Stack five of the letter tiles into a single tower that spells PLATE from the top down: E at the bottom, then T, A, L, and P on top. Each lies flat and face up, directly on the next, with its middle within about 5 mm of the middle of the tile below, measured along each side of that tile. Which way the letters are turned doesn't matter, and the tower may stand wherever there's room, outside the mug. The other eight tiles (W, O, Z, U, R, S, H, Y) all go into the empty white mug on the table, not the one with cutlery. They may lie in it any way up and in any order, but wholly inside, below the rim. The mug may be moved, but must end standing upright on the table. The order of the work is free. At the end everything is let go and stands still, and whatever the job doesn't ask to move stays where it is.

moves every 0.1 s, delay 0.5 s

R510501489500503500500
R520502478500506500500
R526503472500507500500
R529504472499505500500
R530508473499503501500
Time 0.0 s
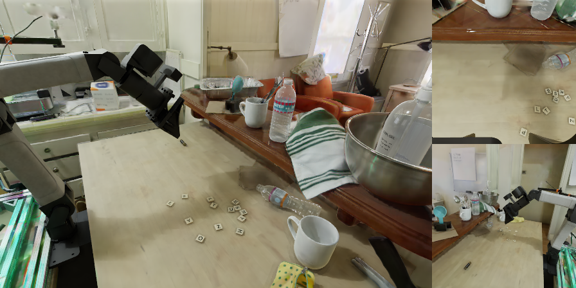C528 R471572403563568536552497415073

R531510472499503501500
R522510482
R522509483500501501500
R526508480500502500500
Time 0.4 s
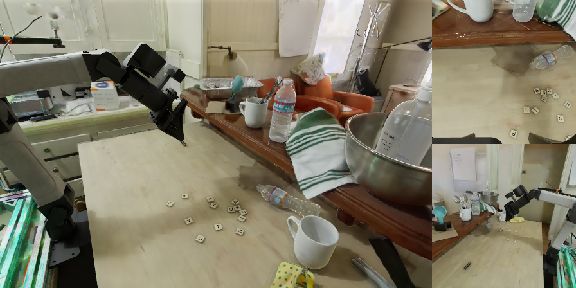C528 R478570394568566531543498410073

R532509473500504500500
R533511471500505500465
R533512472500505500465
R531512473501505500480
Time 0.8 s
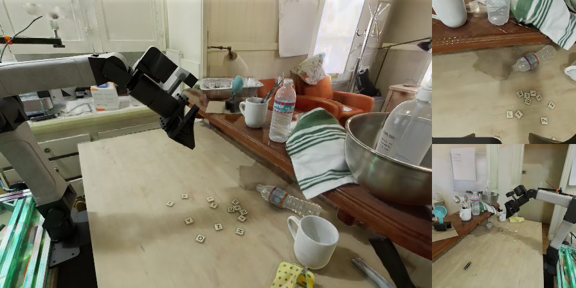C528 R486571386570565528538498408073

R532512472501506500500
R533512471501507500500
R533513471501507500500
R533514471501507500500
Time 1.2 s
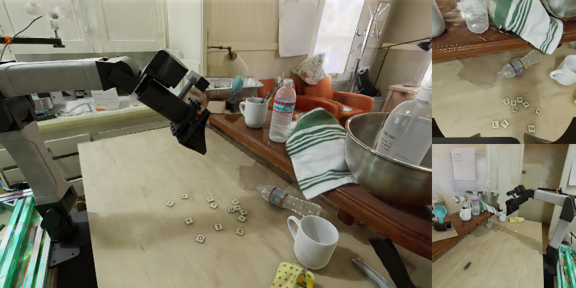C528 R496571376575562522530498405037

R533515471501508500500
R534515471501508500500
R534516470501509500500
R534517469502510500500
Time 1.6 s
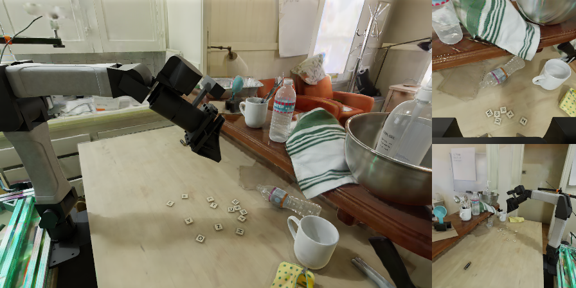C528 R507572366579559516522498402038

R534518468502511500500
R523517477502508502500
R524517477501509502500
R528516474501510500500
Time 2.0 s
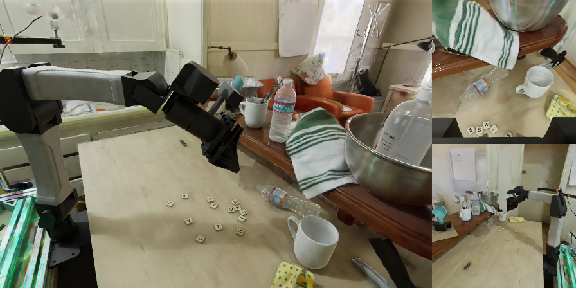C528 R520573356583555509513497401038

R530517472501510500500
R531523469501511501500
R533525468501511501500
R531524471501510501500
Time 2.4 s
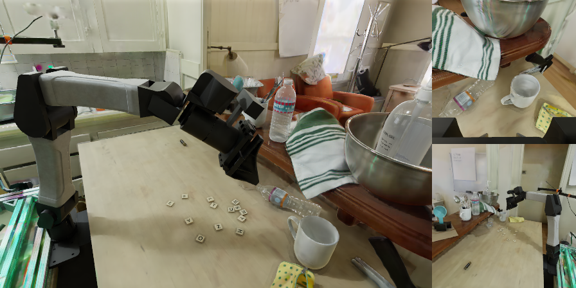C528 R527574350585553504506498400038

R531527471501510501500
R531527473501509501500
R529527475502509502500
R520526481502507503500
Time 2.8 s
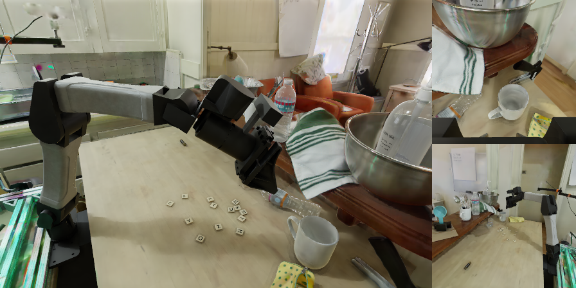C528 R537575342587549497497499400038

R516527484501506503500
R514528487501505503500
R514529488501505503500
R513530488501505504500
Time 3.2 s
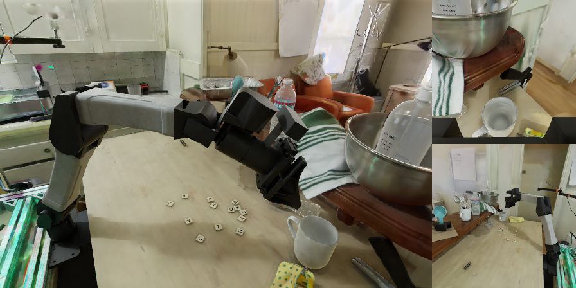C528 R547577335588546491490499401038

R511529488501504504500
R510527489501504504500
R508526489501504504500
R508527490501504504500
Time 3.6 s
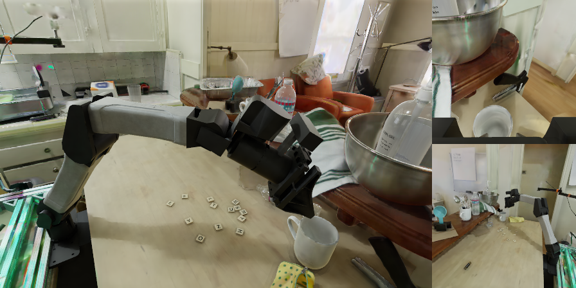C528 R552580332588546488487499401038

R508528490502504504500
R506528491502503504500
R504526492501503504500
R503524493501503504500
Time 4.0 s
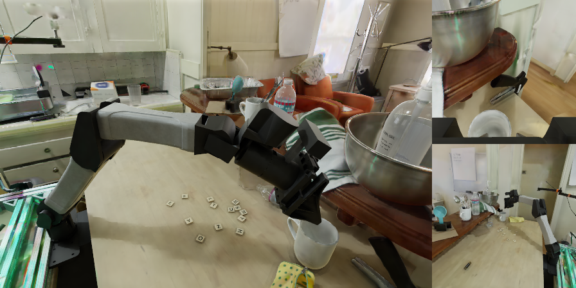C528 R555581331588545486485499401038

R503524494501503504500
R502524494501502505500
R502524494501502505500
R502522495501502504500
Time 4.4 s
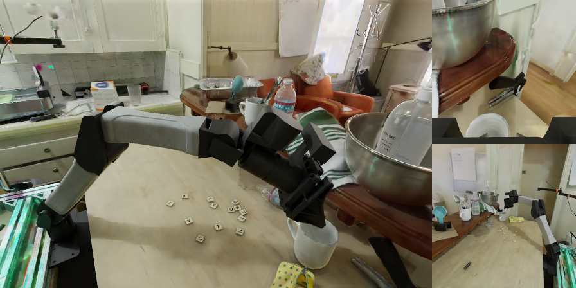C528 R556583330588545486484500401038

R500515496501502503500
R499506498
hold
hold
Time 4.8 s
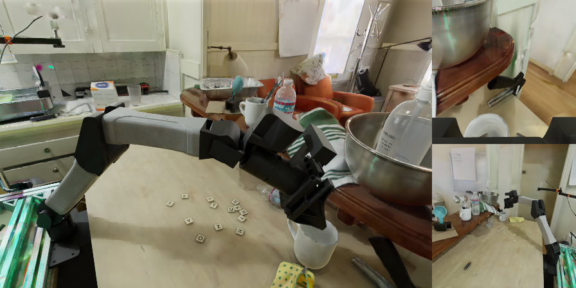C528 R557586329587546485483500401038

hold
hold
R506506498
R513511496
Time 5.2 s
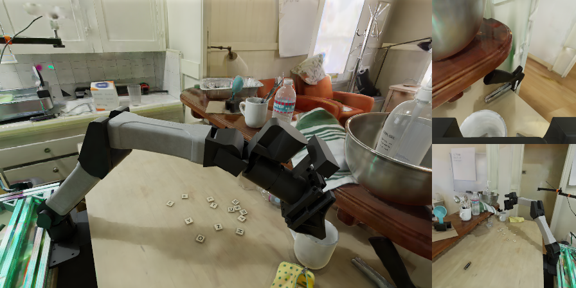C528 R557588328586548484482500402038

R516518494
R514522495
R511520497
R510513498
R509503499
R508500499
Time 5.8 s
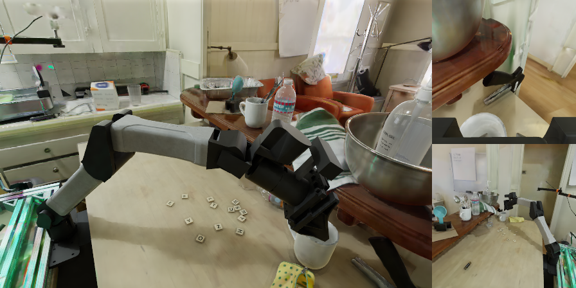C528 R560591327586548484481500402038

R508500499499499497500
R507503499
R506506499
R506508500
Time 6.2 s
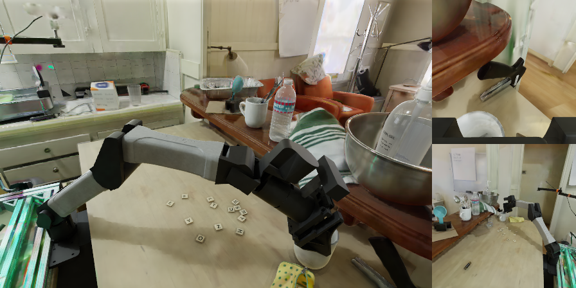C528 R562599326585551484481500402038

R505507500
R503506500
R503504500
R503502500
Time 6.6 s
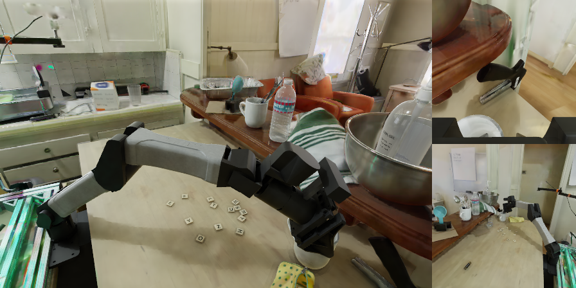C528 R564599326586549483481500402038

R502502500
R503502500
R502502500
R501503501500499500462
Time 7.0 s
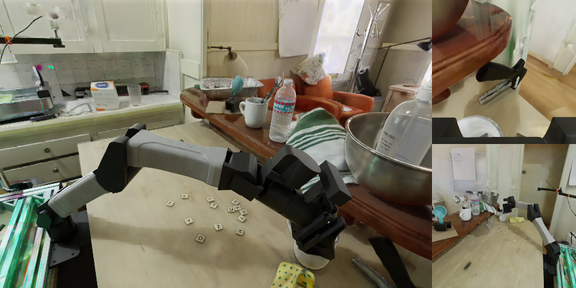C528 R564601326586549483481500402038

R501500501500499500462
R500498501500499500477
R500499500500500500490
R500499500500500500490
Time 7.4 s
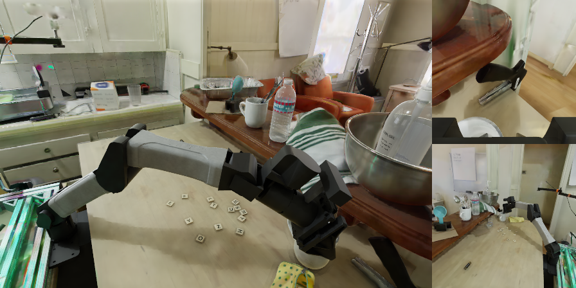C528 R564601326586549483481500402038

R500499500500500500490
hold
hold
hold
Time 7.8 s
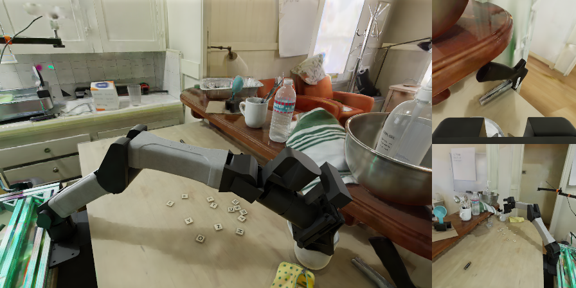C528 R565601326586549484482501402011

hold
R499486500499500498490
R499473500499500496490
R495451501498500493490
R492430501498500491490
R480419503499500492491
R484422502498500490492
R489429501498500489493
R481419503499500489493
R482422504499500489493
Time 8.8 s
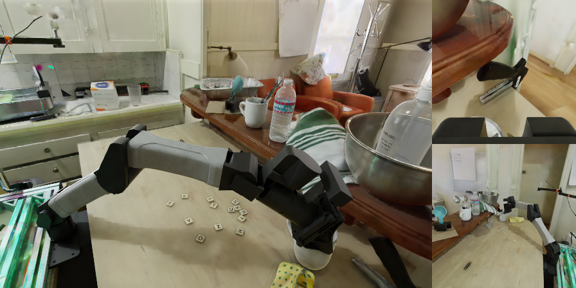C528 R563601326584552485482500402009

R487421504498499487493
R493423503498499485493
R481425508499496488493
R482431509499496489493
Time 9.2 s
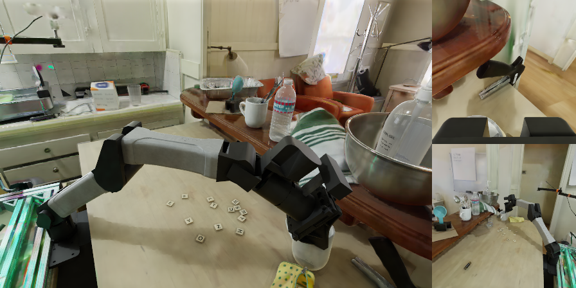C528 R559598326582555484481500402008

R470428513500493492493
R476433512500494491493
R472438514501493492493
R466448517502491493493
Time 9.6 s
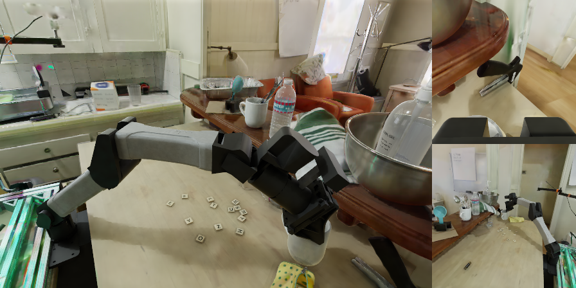C528 R557593326582555484481500402008

R457457520502489496493
R453460523502487496493
R466457519501490493493
R466456510501489491493
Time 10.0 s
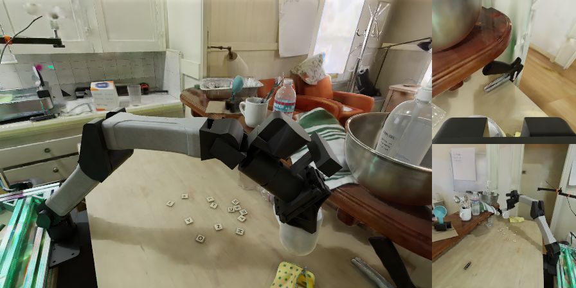C528 R551585327583555488486501401008

R462459502501487491493
R463462500501488492493
R469464489500488492493
R473467483499486492493
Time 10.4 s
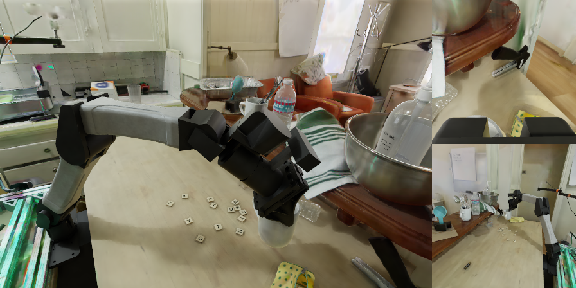C528 R539585331579561497494503400008

R474472480500484493493
R474479479499483494493
R477484482499481494493
R483486489499480494493
